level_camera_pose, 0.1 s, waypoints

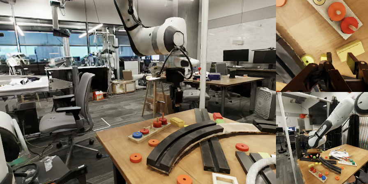R 150 212 667, 1 100 1, -1 -1 100, 28. Camera 305, -1 21 98, 100 2 0
R538553417501600501499499600028

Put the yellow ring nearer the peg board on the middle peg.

R537552413499600500525500597028
